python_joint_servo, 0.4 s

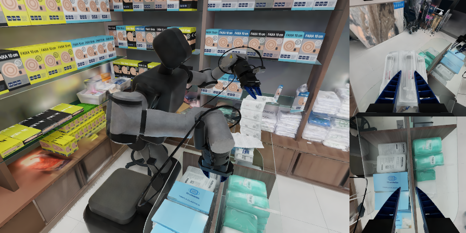R joints -79 -99 73 -106 63 -70 28, 341 -300 129, 3 31 -95, 100 -8 1, 42. L joints -43 66 4 -108 -88 -78 -87, 469 183 298, 52 -63 -58, -70 -71 14, 32. Camera 378 -844 693, -31 82 -48, 94 35 0
right.servo_j([-1.372, -1.719, 1.268, -1.849, 1.094, -1.229, 0.485])
right.gripper.move(0.042)
left.servo_j([-0.757, 1.147, 0.061, -1.881, -1.534, -1.358, -1.515])
left.gripper.move(0.032)

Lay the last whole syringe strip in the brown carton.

right.gripper.move(0.043)
left.servo_j([-0.344, 1.208, 0.498, -1.828, -1.536, -1.395, -1.401])
left.gripper.move(0.000)
